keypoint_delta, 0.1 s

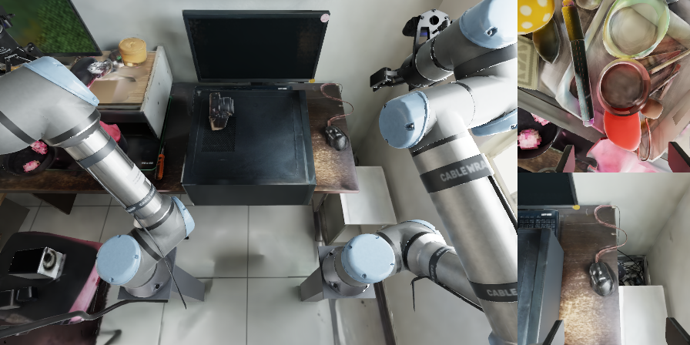R 339 495 523, 1 87 49, 100 -1 0, 88. L -764 638 723, 2 100 3, 88 -3 48, 84. Camera 926, 0 87 49, 100 0 0

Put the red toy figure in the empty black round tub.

L519502530501502501500499485
